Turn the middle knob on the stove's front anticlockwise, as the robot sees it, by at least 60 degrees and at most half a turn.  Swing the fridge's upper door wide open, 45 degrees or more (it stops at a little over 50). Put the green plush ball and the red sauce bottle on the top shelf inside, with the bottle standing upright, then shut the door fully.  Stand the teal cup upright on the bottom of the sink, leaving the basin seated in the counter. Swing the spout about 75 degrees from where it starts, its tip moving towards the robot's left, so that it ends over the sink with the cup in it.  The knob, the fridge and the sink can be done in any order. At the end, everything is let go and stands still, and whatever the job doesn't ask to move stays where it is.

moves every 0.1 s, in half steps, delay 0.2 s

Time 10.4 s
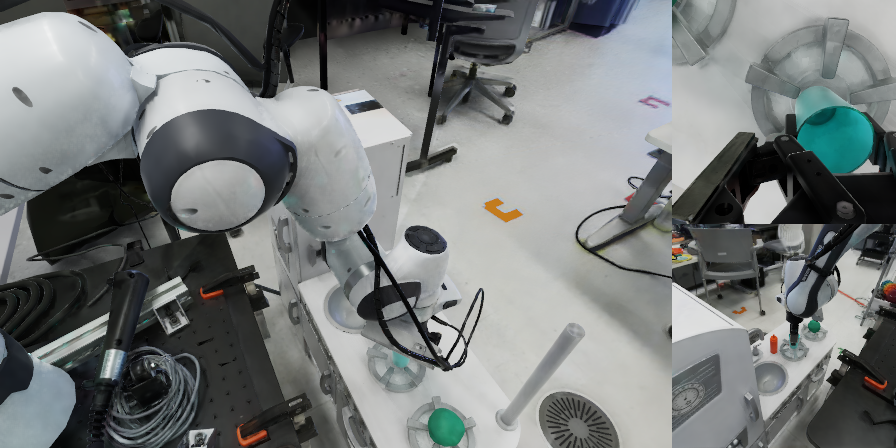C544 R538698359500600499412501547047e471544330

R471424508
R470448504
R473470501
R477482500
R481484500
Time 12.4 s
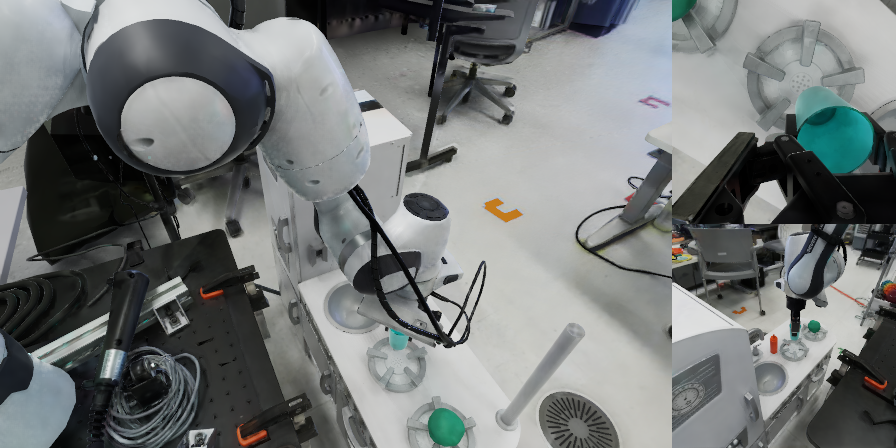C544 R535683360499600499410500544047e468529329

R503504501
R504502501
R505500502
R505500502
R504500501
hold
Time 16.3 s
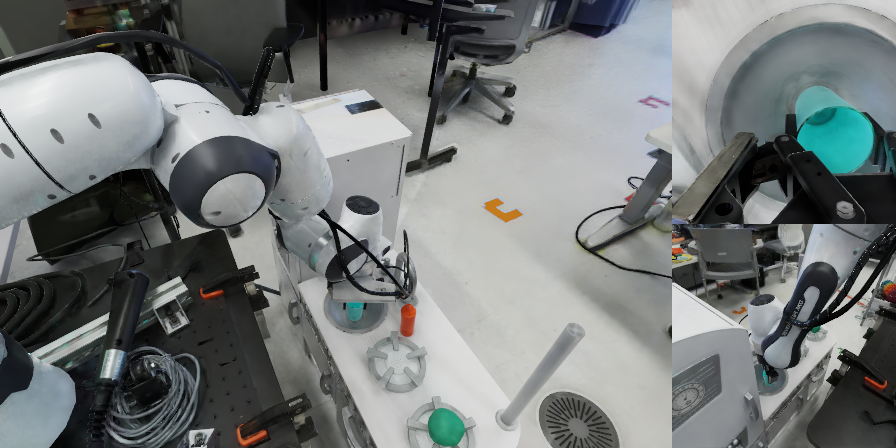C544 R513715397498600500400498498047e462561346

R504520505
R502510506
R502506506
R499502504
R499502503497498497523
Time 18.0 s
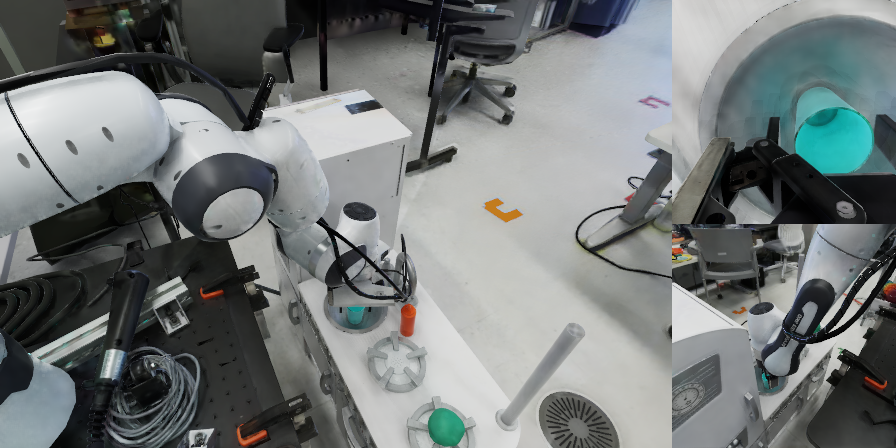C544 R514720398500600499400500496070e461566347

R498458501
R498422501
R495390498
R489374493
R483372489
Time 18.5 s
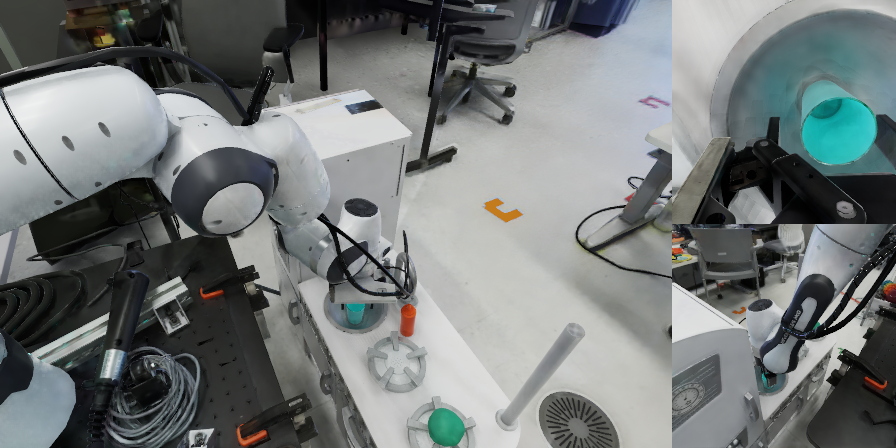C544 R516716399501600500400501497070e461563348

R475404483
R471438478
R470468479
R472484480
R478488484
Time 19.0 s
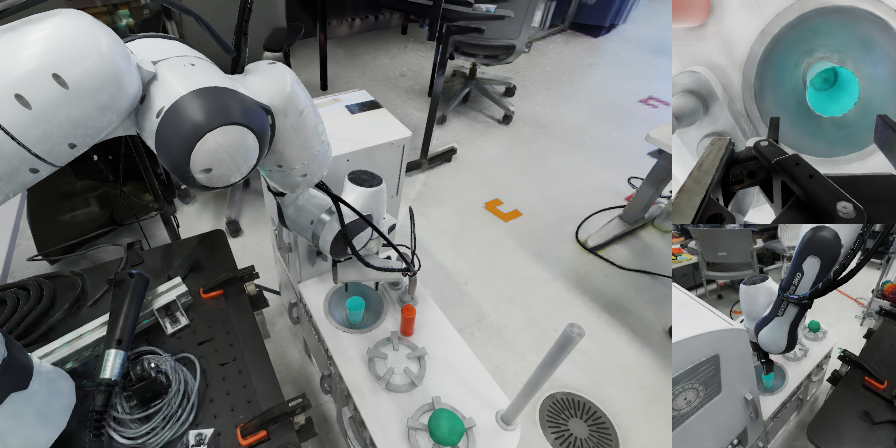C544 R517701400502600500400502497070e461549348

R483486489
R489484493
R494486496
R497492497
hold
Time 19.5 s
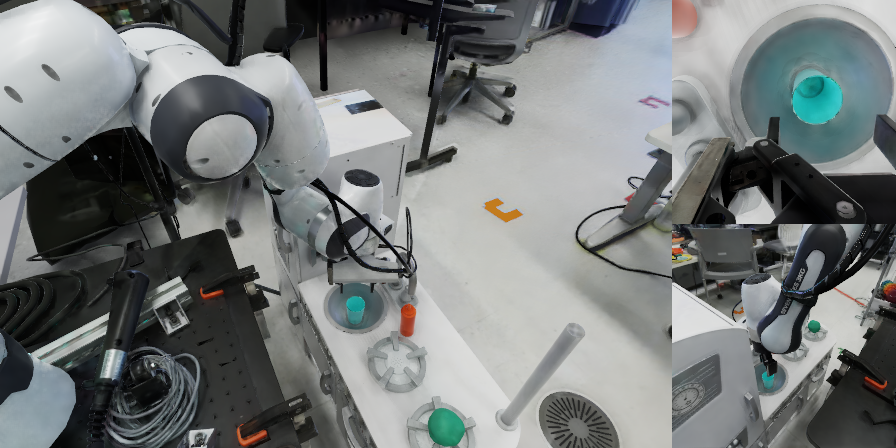C544 R514699398500600499400500497070e461546348

hold
R501504504
R503504508
R503504508
R502504506
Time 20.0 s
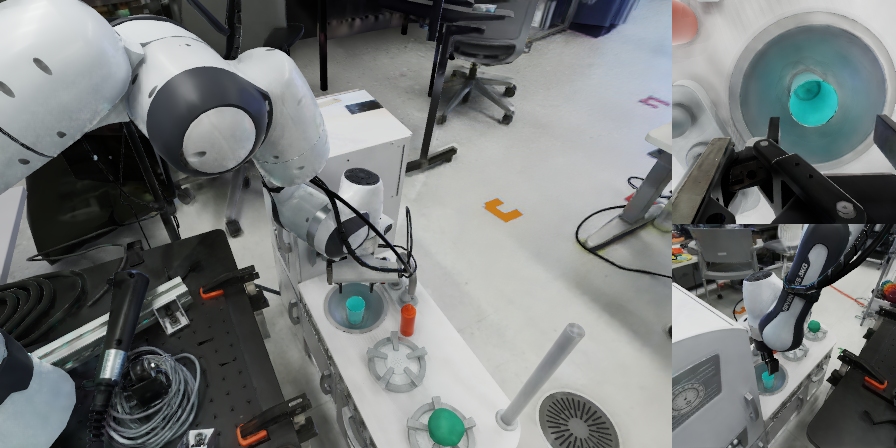C544 R514698397500600498400500497070e461544347

R502504506
R501504504
R503506503
R503506501
R503506501
R503506501
R503504503
R503504503
R503502503
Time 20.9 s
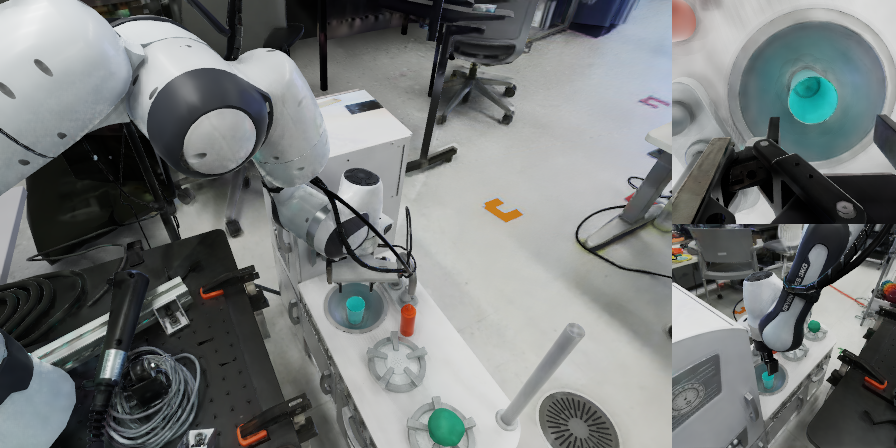C544 R514698398500600499400500497070e461544347

R503502503
hold
hold
hold
hold
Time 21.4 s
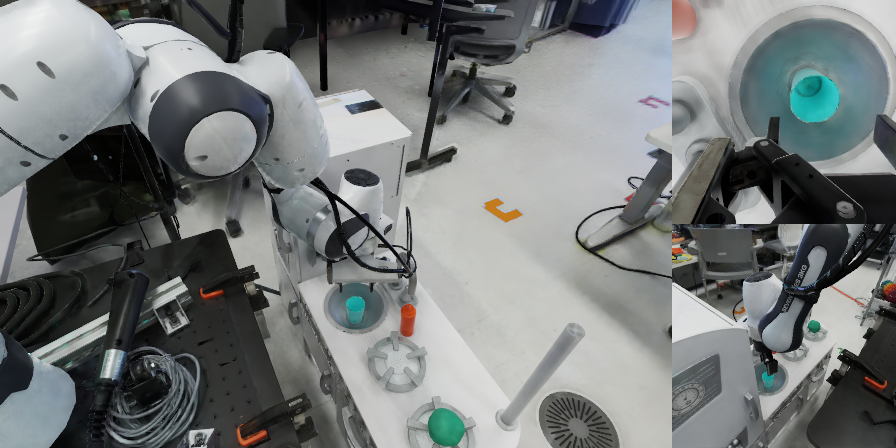C544 R514699398500600499400500497070e462545347

hold
R498460501500498500480
R495422504500498500480
R487386506499496503483
R474358505497492503493
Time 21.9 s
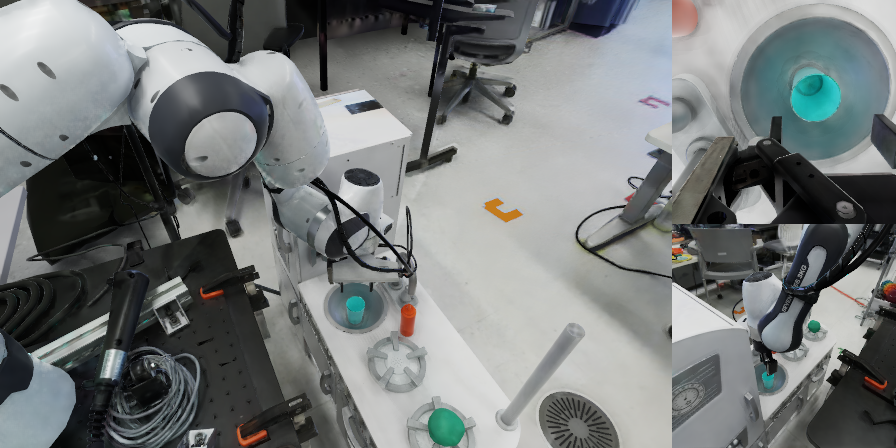C544 R514698399500600500400500496062e461544347

R456342500496490506500
R444336496494488508500
R434338493494486508500
R434340491494484508500
R433342489494484506500
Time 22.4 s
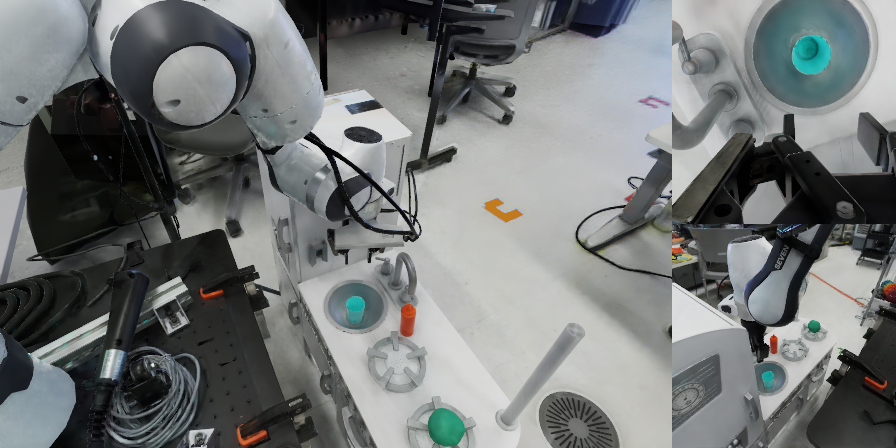C544 R514676406500600502400500491050e458528345

R435340490494484506500
R437340490493486504500
R440338491492488503500
R442344490492488503500
R442350492492490503500
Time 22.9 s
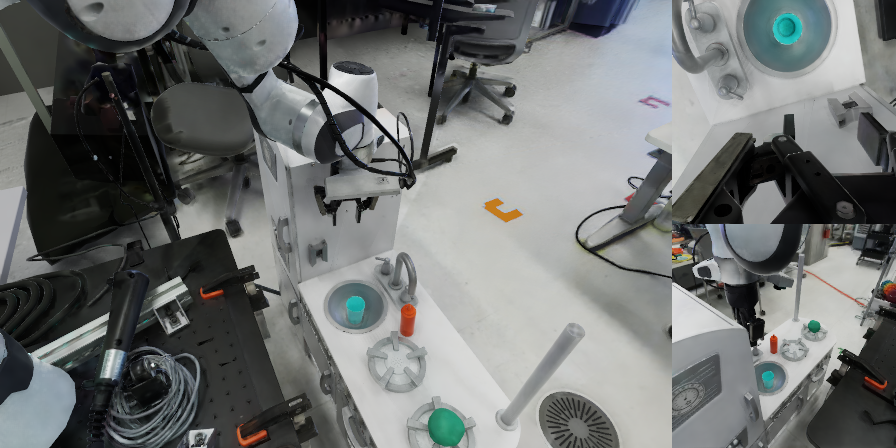C544 R506649411498600501402498481050e451509340

R441366495492492503500
R440378497492492503500
R439394502494492500500
R437404507494492500500
R429410514496492499500
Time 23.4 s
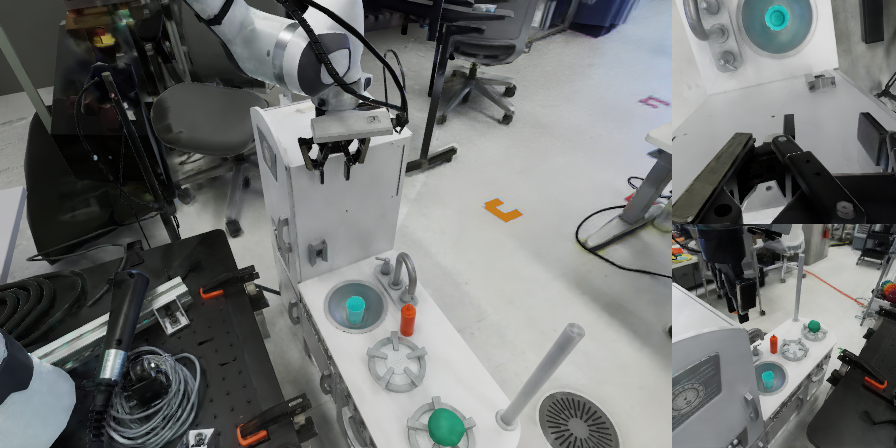C544 R500624416498600499404498474050e441496335

R422410520496492499500
R420416525496492499500
R420420525496494499500
R421428529496494499500
R422432533496496499500
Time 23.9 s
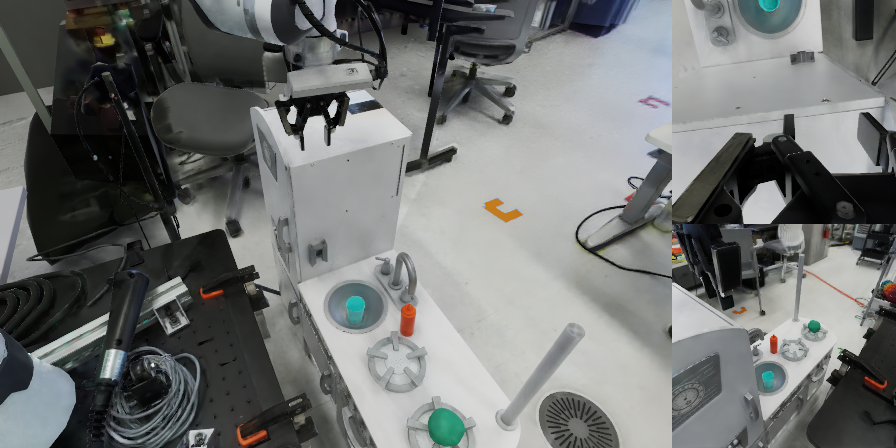C544 R489609424500600498406499466050e433490334

R422444537496496499500
R419452542497496499500
R422462544497498499500
R436498535497500499500
R452526521
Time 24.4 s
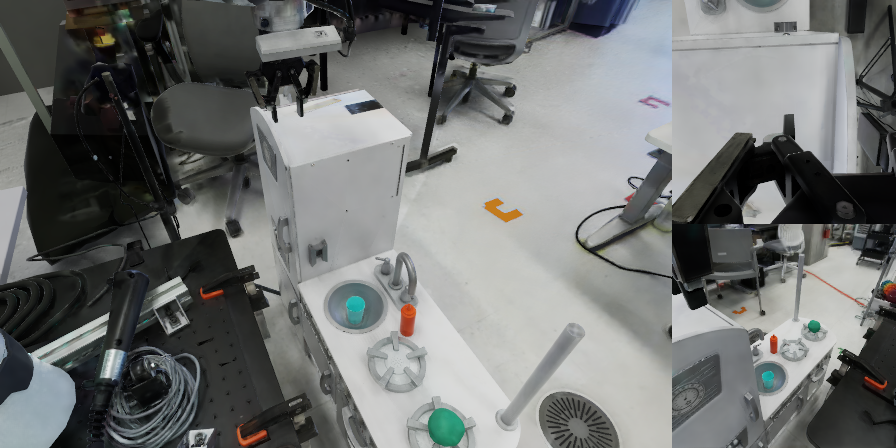C544 R475599433501600499409500458050e427487334

R470544510496502499500
R487540505
R496542501497504497500
R503538501498506494500
R504534501500506494500
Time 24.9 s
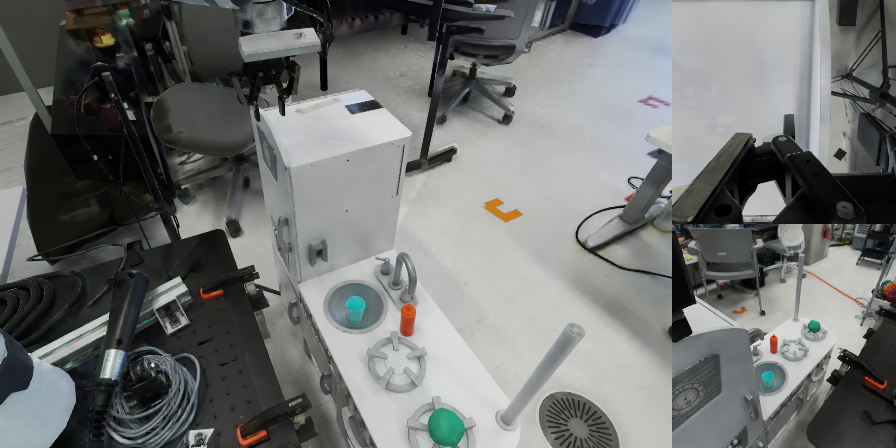C544 R467603438499600498410498455050e426488337

R504530499500506494500
R503526497498506494500
R504518494497506492500
R504516494497506492500
R504516494499506492500
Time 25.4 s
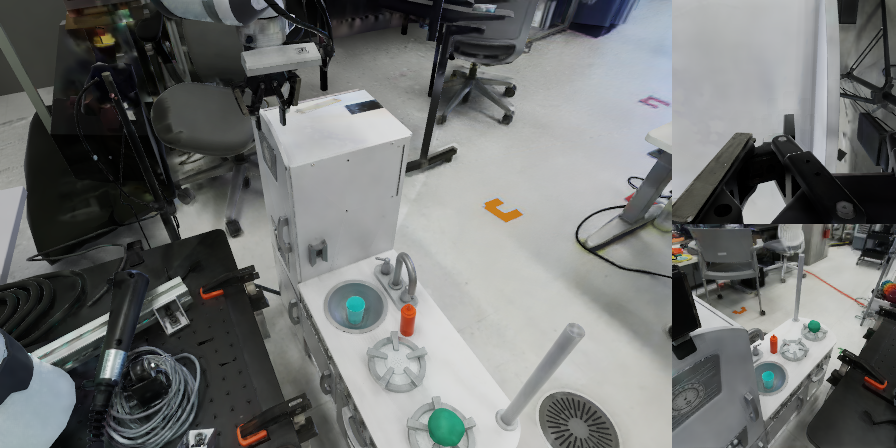C544 R466609439498600498410497456050e429491339

R504518494499506492500
R504520492497506492500
R505516490498504494500
R506510492498504494500
R506506492497504492500
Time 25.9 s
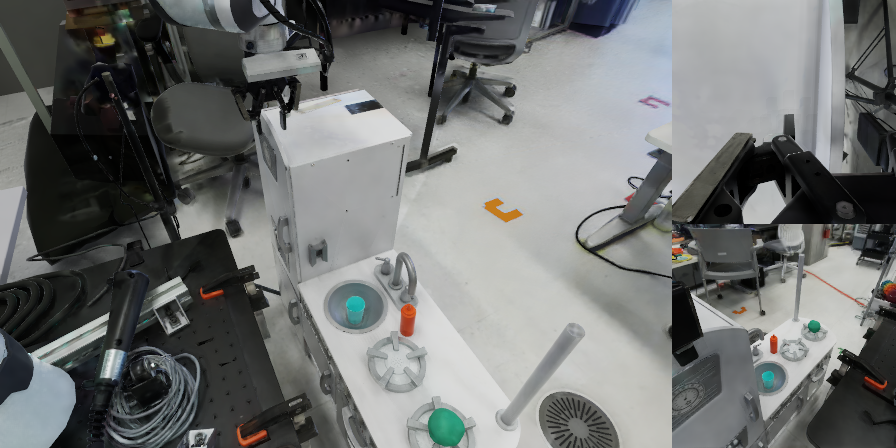C544 R466612439498600498410497456050e429492340

R506502492499504492500
R506502492499504492500
R506502492497506492500
R503502490498504494500
R499500492
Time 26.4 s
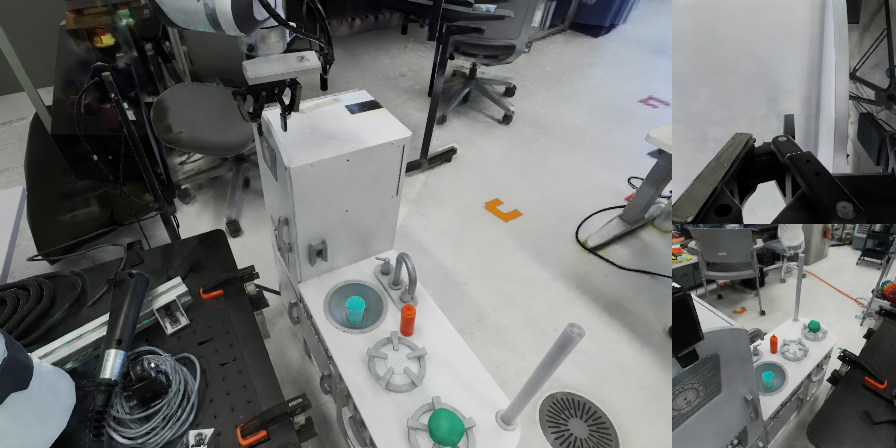C544 R467613439499600498410498456050e430492341

R500496494
R500494494
R500494494
R501494496
R499496496
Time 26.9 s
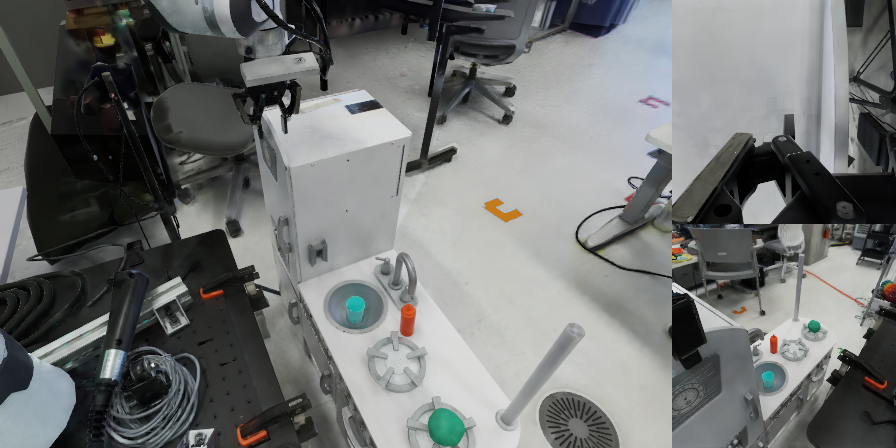C544 R467613438501600497410500457050e429492341

hold
hold
hold
hold
hold
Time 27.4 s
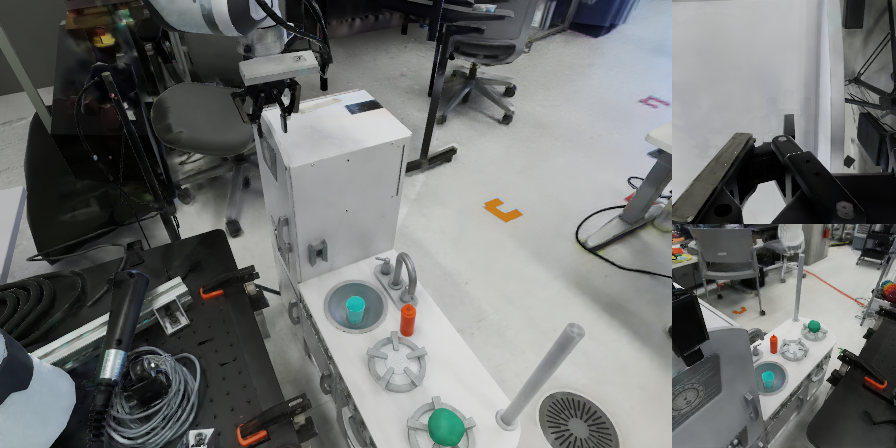C544 R467613438501600497410500457050e428491340

R501500502500500500460
R501500502500500500460
R501500502500500500460
R501500502500500500462
R501500502500500500471
R501500502500500500480
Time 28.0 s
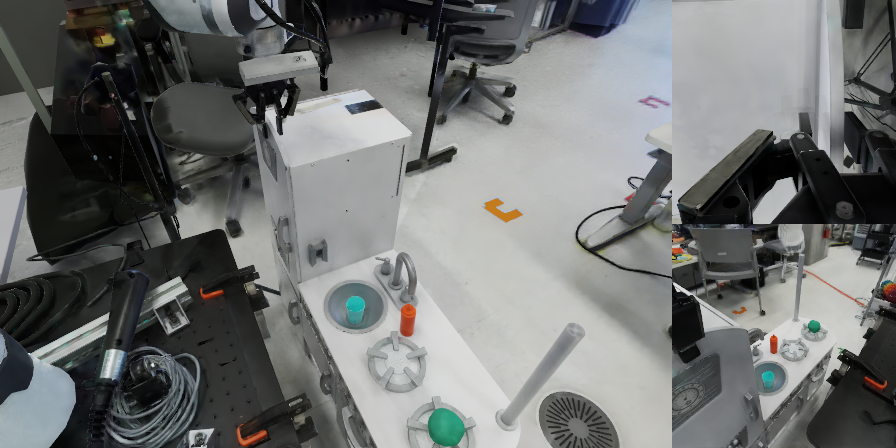C544 R467613438501600497410500457024e428491340

R506500506502502499489
R508500506503502501489
R508500506503502501489
R508500506
R506500506
R506500506
R506500506
R498500501503508501490
R489500498503516501490
R474500492503526501490
R461500486501532502490
R447500482501536502490
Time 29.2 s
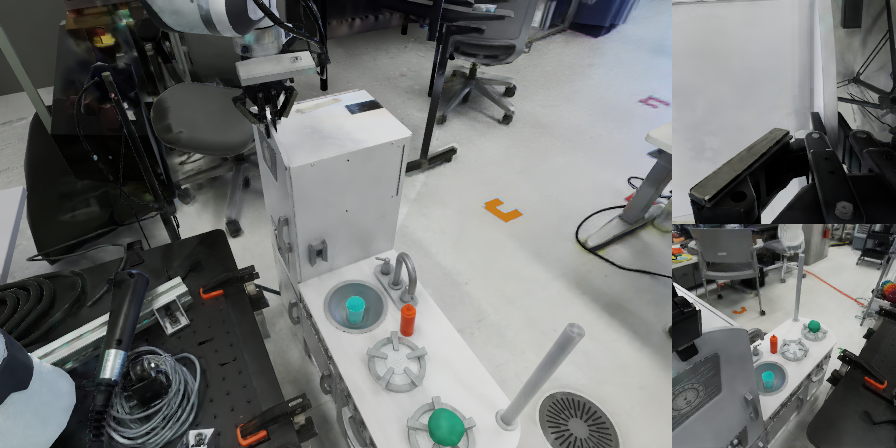C544 R466613437502600497408500460011e427491340

R439500481501540502490
R433500483501542502490
R432500485501542502490
R433500489503540501490
R432500493503540503490
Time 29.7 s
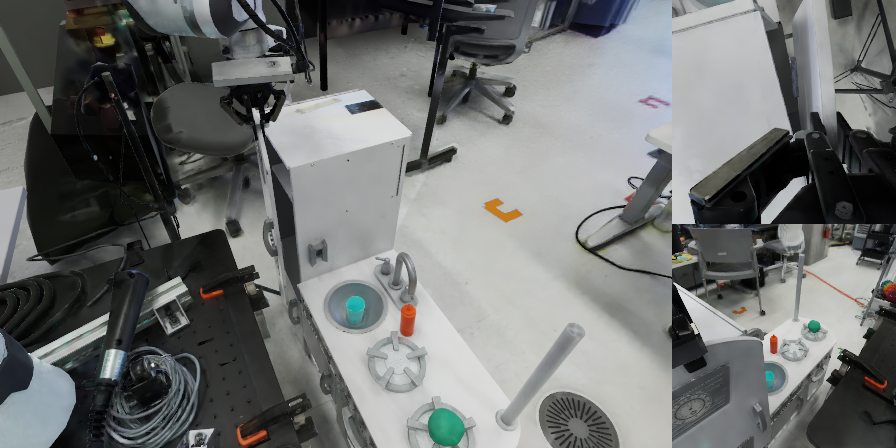C544 R459613434502600496402501481011e424488339

R434500497503540503490
R435500501503540503490
R434500504503540503490
R435500507503540503490
R434500512503540503490
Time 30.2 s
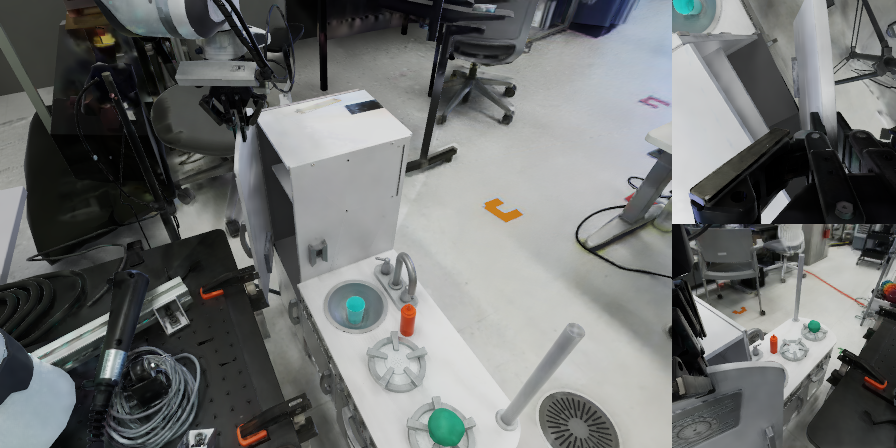C544 R450613433501600496400501504011e420486338

R435500514503540503490
R436500517503540503490
R438500521503540503490
R443500524503538503490
R447500524503536503490
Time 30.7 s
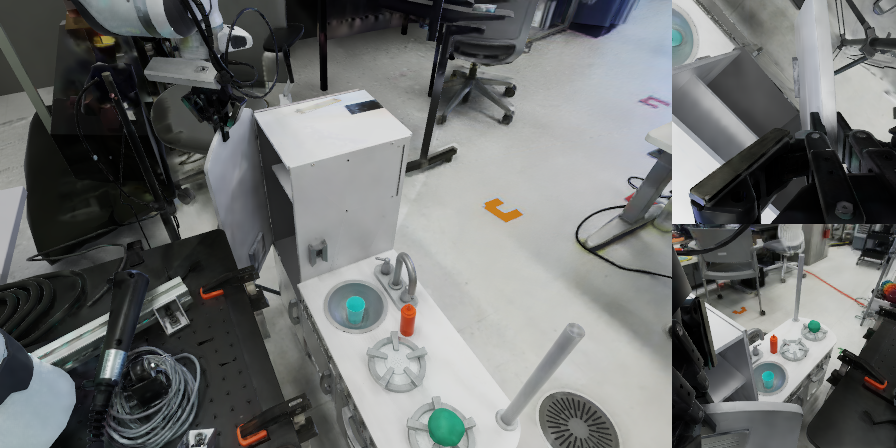C544 R440613434500600495404502528011e416485338

R457500523503530503490
R465500520503524503490
R476500517503516503490
R486500513503510503490
R489500512503506503490
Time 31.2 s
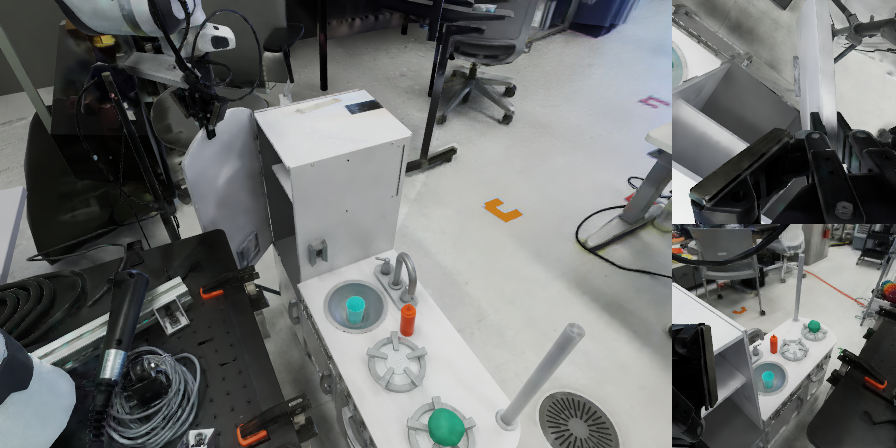C544 R433613436500600496411502545011e414484339

R493500511503504503490
R493500511503504503540
R493500511503504503540
R492500509503504503540
R491502499497500503540
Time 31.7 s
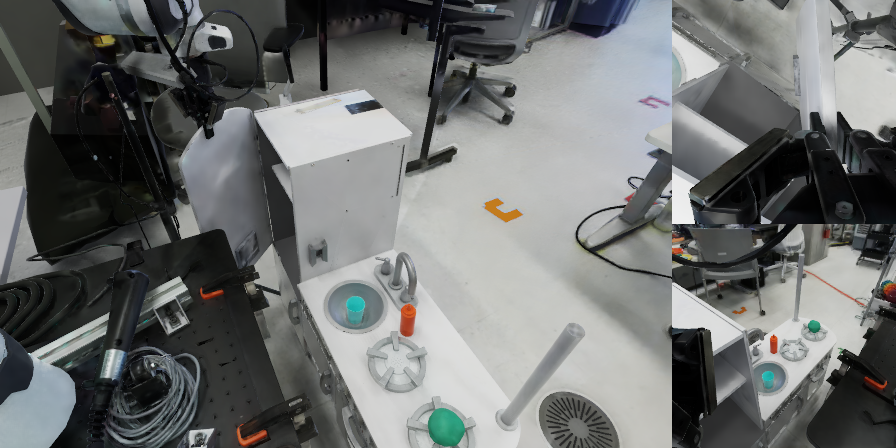C544 R432613437500600497412501547015e413484339

R490504495497500503531
R492504496496498501523
R496502495496498501514
R498502494496498501505
R500502494
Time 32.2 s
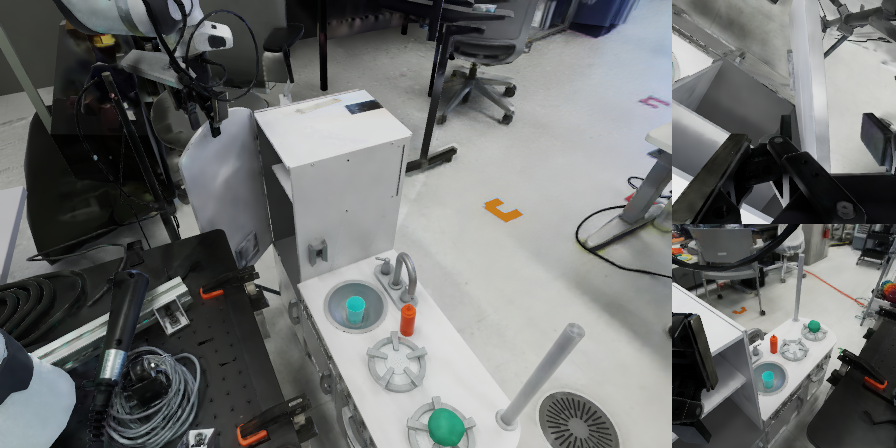C544 R431612438499600499413500548057e413485339

hold
hold
hold
hold
hold
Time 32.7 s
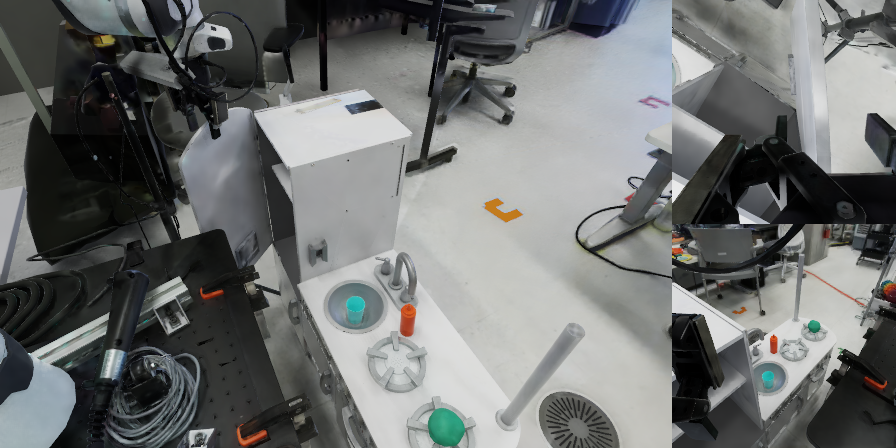C544 R431613437499600497412500548060e413485339

hold
R501486502500500500506
R502472499500500500506
R504458499500500500505
R504448494
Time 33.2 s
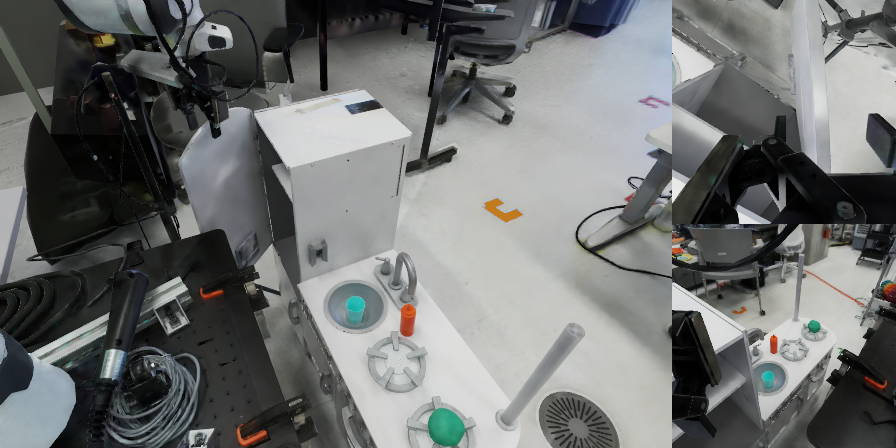C544 R431612438499600497412500548063e413484339

R518436477501502497500
R529428462502504495500
R548432443504506494500
R560442429504506492500
R556458424504506492500
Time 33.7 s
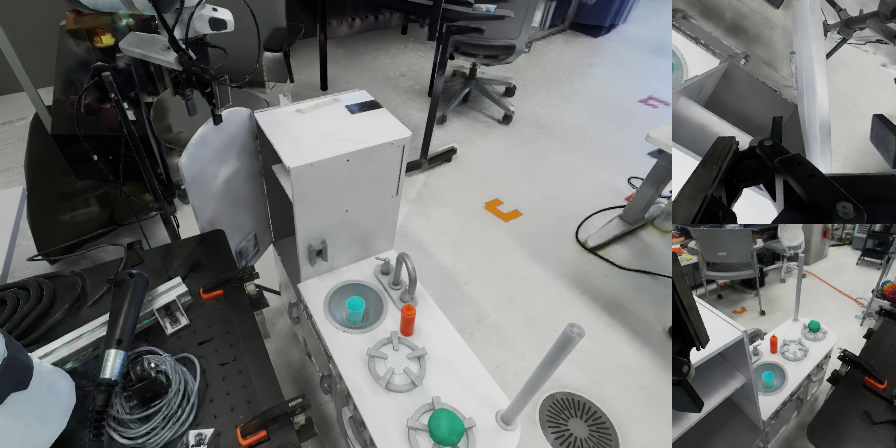C544 R434604437499600497413500549066e412482336

R556470417504506492500
R557478413504506492500
R561480412506508492500
R548484429506506494500
R546486431508506491500
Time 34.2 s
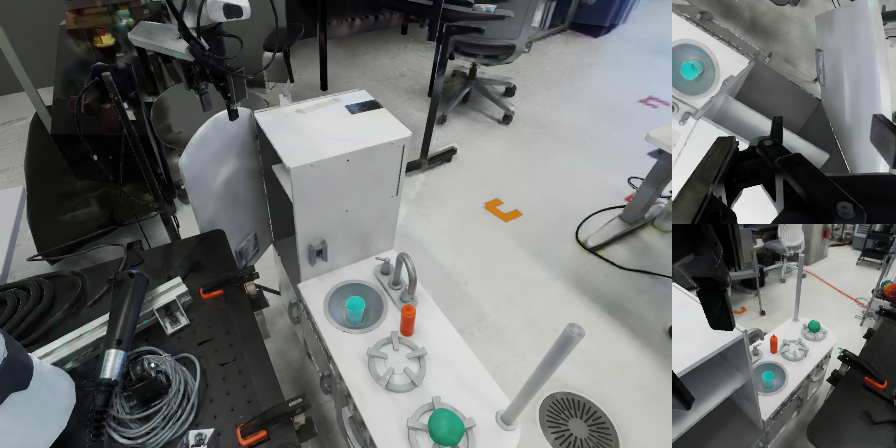C544 R446597427502600498415503552066e410478327

R544488436509504490500
R543490439509504490500
R540492444508504491500
R529494454506504494500
R523494463506502494500
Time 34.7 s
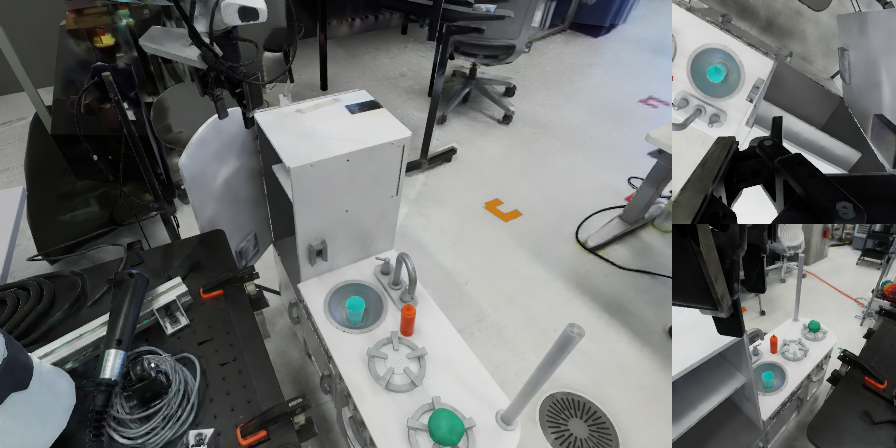C544 R456595417504600499417504556066e408476321

R519496468506502494500
R518496471506502494500
R516496471506502494500
R516496471506500492500
R514496474506500492500
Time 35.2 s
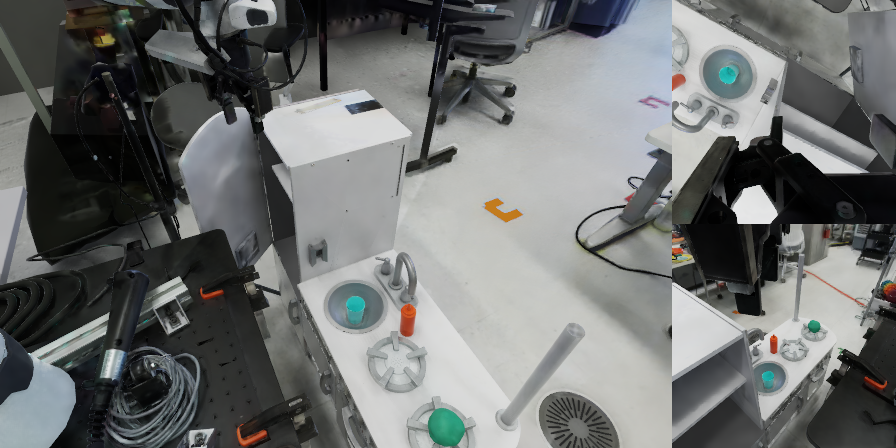C544 R460594412505600500418505557066e407475318

R516496473506500492500
R514496474506500492500
R511496477506500492500
R508496480504500494500
R505496484504500494500
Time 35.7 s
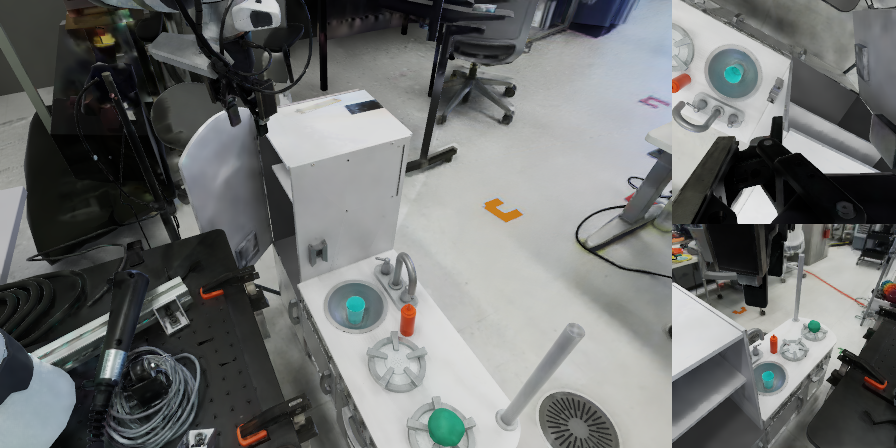C544 R462594410506600501419505558066e406475316

R504496486504500494500
R502498487504498494500
R502498487504498494500
R502498487502500495500
R501496489
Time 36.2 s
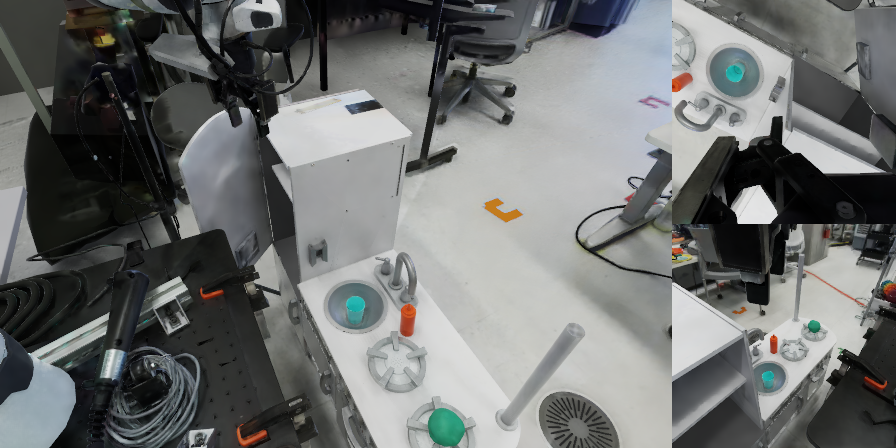C544 R463594409507600502419505558066e406474316

R501498496
hold
hold
R501502504
R503502503
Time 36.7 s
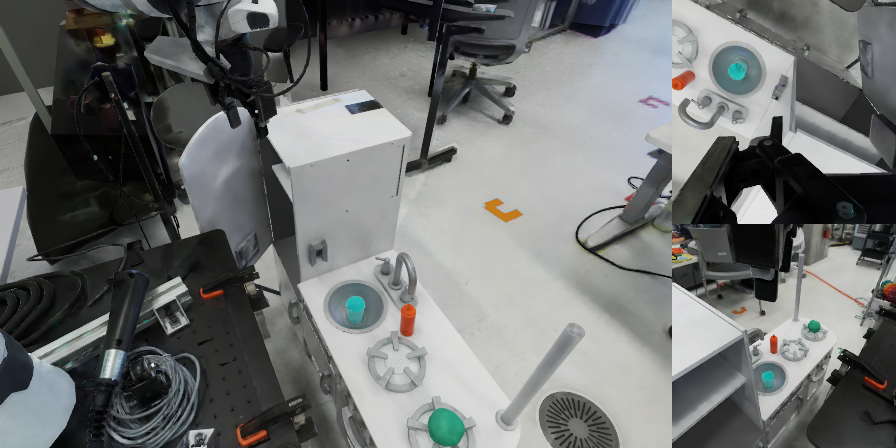C544 R463594407508600503419505558066e404474314

R503502503
R501502504
R501502504
R501502504
R501502504
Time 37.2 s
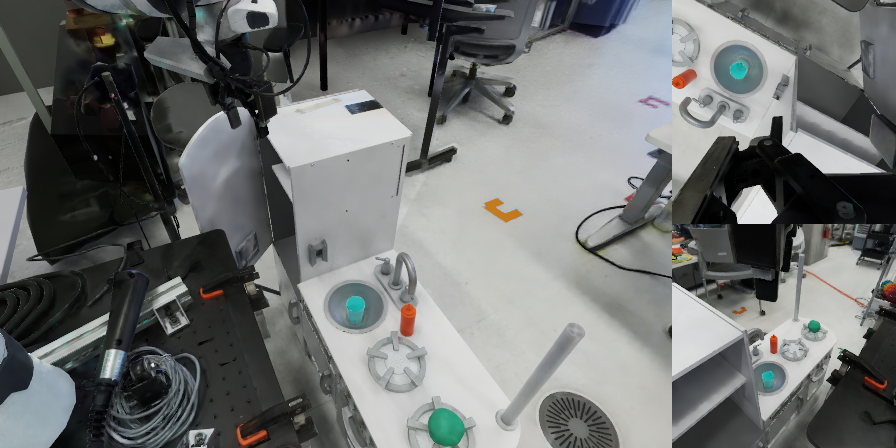C544 R463594407509600503419506558066e404474314

R501502504
R501502504
R501502504
R501500504
R501500504
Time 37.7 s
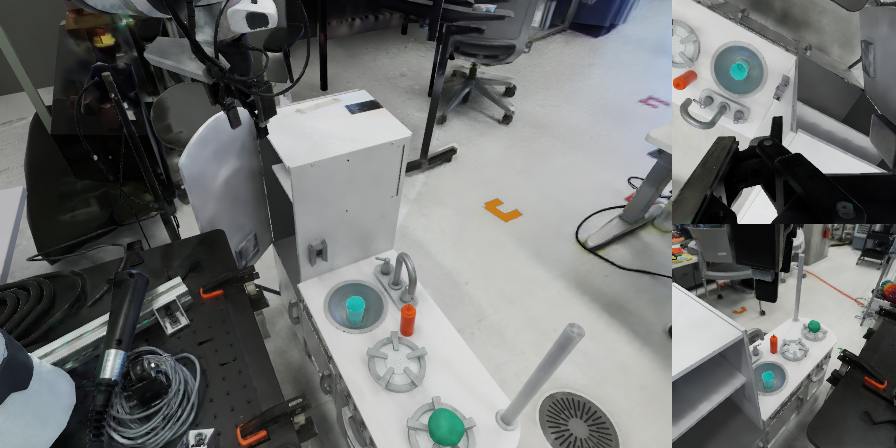C544 R463594407509600502419506558066e404474314

R501498504
hold
hold
hold
hold
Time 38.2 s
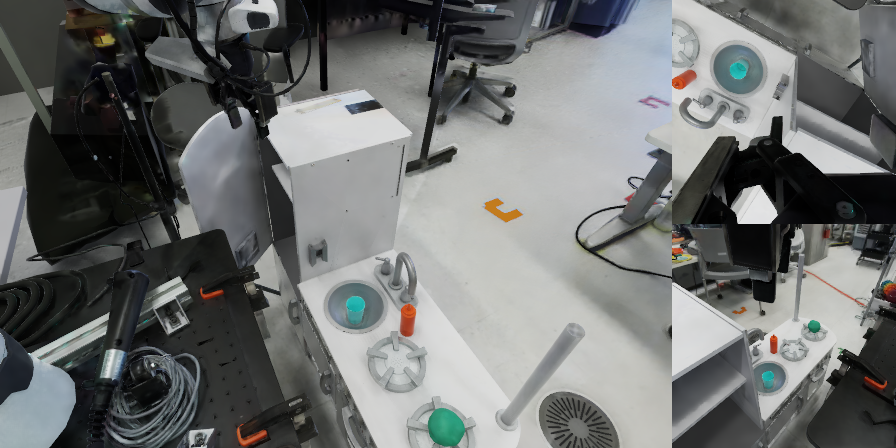C544 R463594408509600503419506558066e405474314

hold
R501502497e500500500
R508504497499502498500e503500503
R515510495497506497500e509502508
R527516493496510493500e515504514
R539524491493514492500e522508522
R553530488492518490500e531510528
R563538487492520488500e539514533
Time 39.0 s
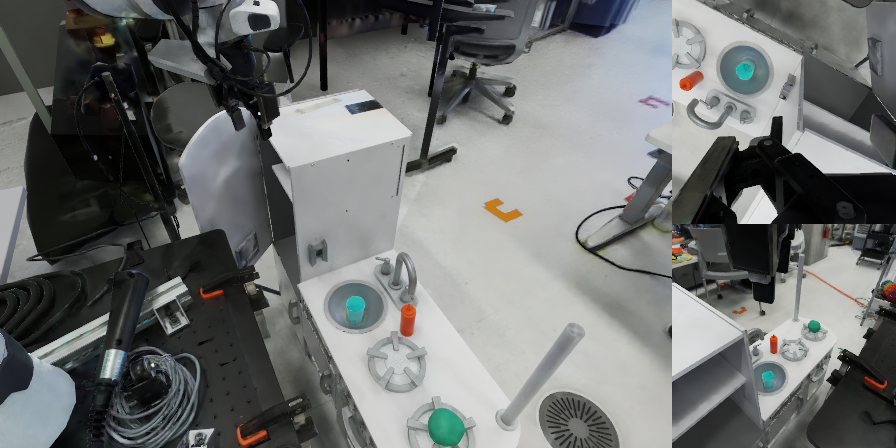C544 R465595407511599500421509561066e406474315

R573544486491524486500e545516538
R580550486492526484500e551520540
R582554487494528481500e557524542
R585560488495528480500e561528543
R588564487497530478500e564532544
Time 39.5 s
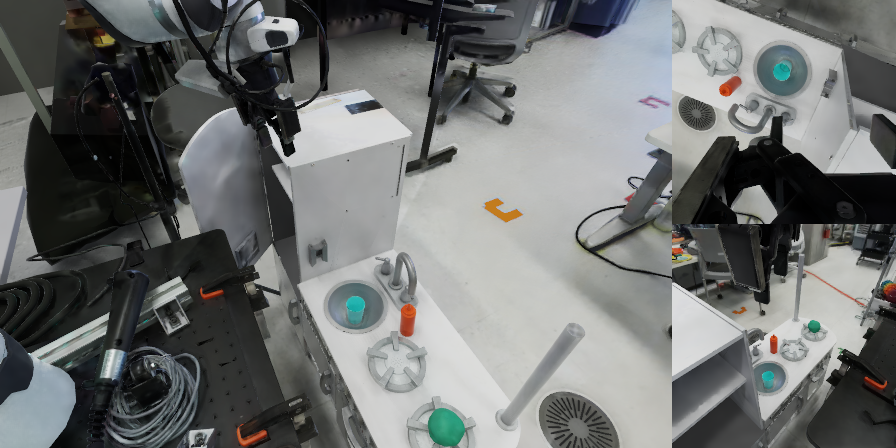C544 R477602403521597492432521570066e412477320

R590568486497530478500e568538544
R592574485499530477500e572542543
R594578485502530476500e576548542
R595582482504530475500e579552539
R593586481506530475500e579556534
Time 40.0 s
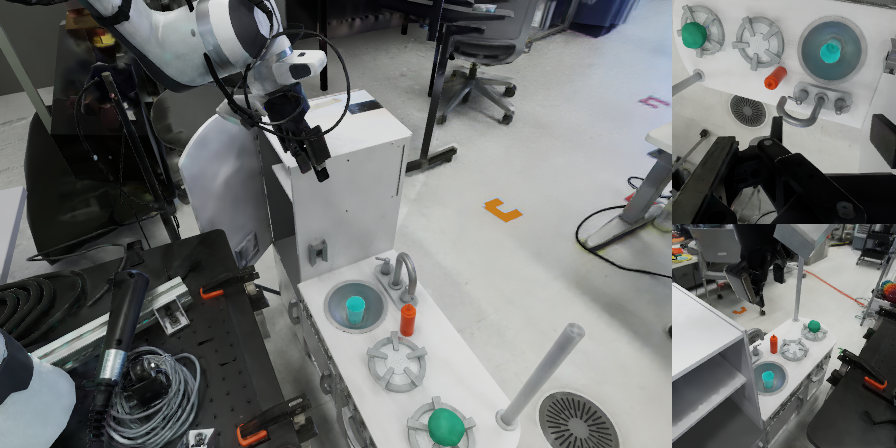C544 R494613398534593483451533580066e424483328

R588590480508528474500e580560530
R585592482512528475500e579564526
R578596482515526476500e577566522
R574598481518524479500e576568518
R569600481519522481500e574572513
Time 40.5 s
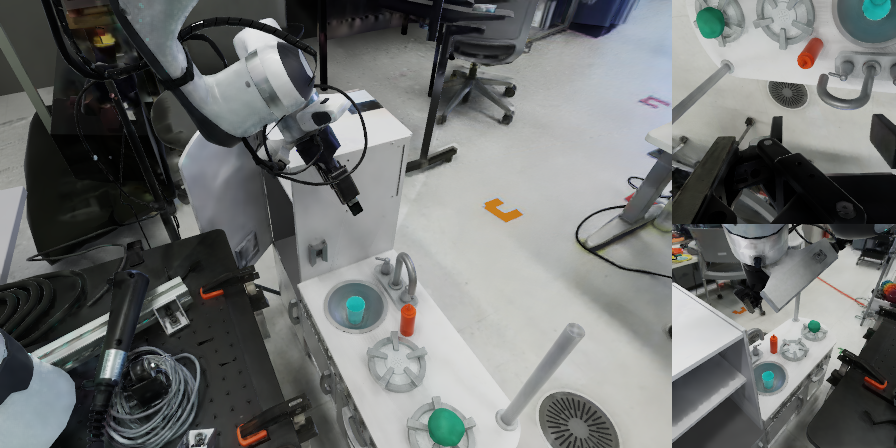C544 R512628393547585478473537589066e437492333

R563600481521520482500e571572510
R556600479521518482500e569574504
R550598479522518484500e564574501
R542598479523516488500e561572498
R536594481524514490500e554570496
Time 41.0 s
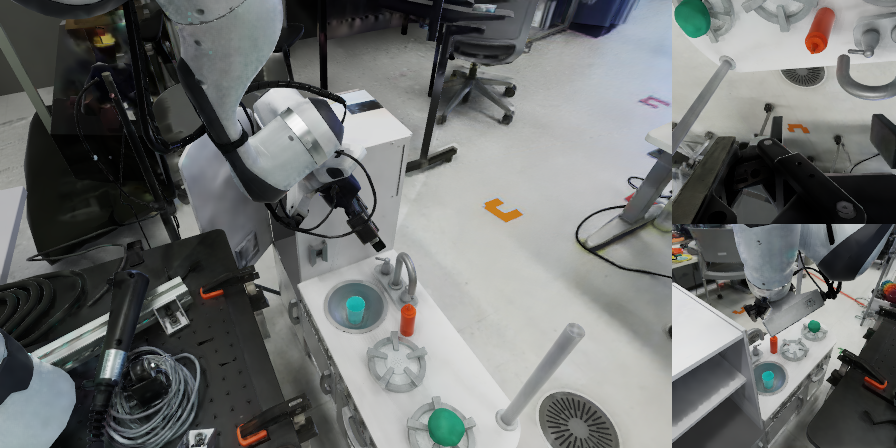C544 R525646387557580481491529595066e450504335

R530590481523514492500e549568494
R523586482521512493500e544564491
R518580483521510495500e539560491
R512574485520508495500e535556490
R508566487518508498500e530550490
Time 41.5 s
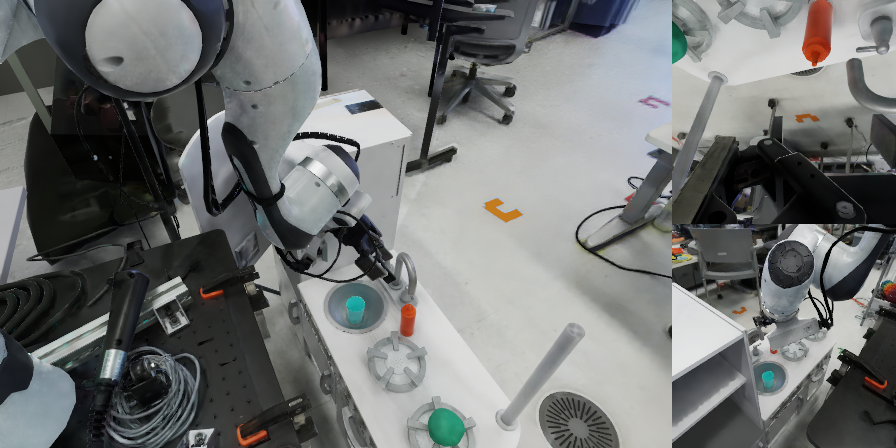C544 R532662383562577486503515599066e460516334

R504556488515506499500e524542490
R503546490513504500500e520534491
R500536494509502501500e515526493
R498526494507502502500e509518495
R497516497e505510496
